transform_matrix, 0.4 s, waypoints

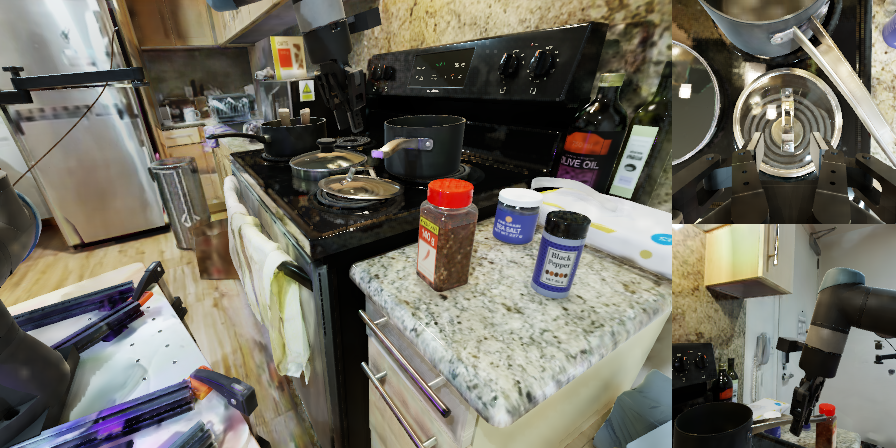R 559 145 136, 25 1 -97, 3 -100 -1, 42. Camera 275 -385 213, 38 82 -43, 89 -44 -6
matrix: 0.967 0.026 0.255 0.559 0.024 -1.000 0.012 0.145 0.255 -0.006 -0.967 0.136; gripper: 0.042

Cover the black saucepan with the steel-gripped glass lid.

matrix: 0.967 0.027 0.252 0.582 0.024 -1.000 0.013 0.144 0.253 -0.007 -0.968 0.044
